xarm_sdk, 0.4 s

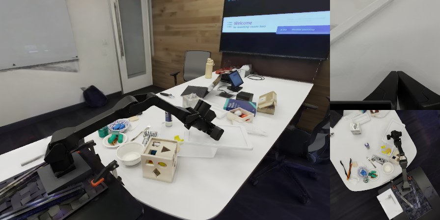R 654 -238 140, 78 -20 -59, -25 -97 0, 0. Camera -58 -579 638, 64 63 -45, 69 -72 -2
arm.set_servo_cartesian([653.5, -237.8, 139.6, -180.0, -54.2, -14.7])
arm.set_gripper_position(0)

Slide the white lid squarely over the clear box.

arm.set_servo_cartesian([654.2, -237.7, 135.3, -180.3, -54.3, -14.6])
